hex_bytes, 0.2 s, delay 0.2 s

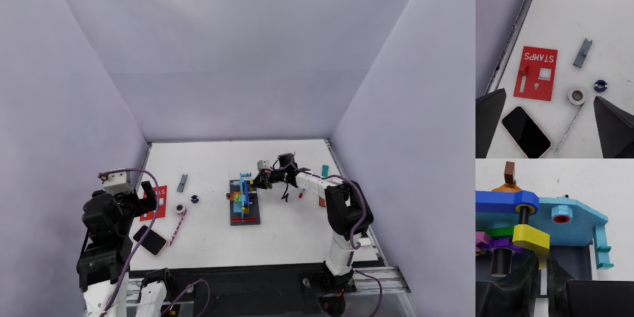R 69 765 445, -95 30 -2, -4 -7 100, 10. L -329 556 281, -24 37 90, 97 1 25, 94. Camera 878, 0 79 62, 100 0 0

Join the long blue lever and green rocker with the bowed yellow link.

80B7FA80081780D81BFFF80080080080080080002C
